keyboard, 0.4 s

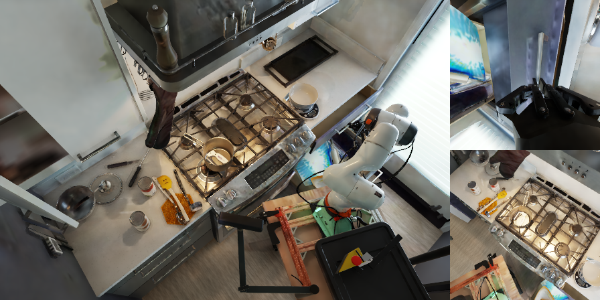R 806 1603 1063, -56 53 64, -34 -85 41, 13. Camera 1531, 0 88 48, 100 0 0

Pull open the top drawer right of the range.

> d36 r1 s43 x13
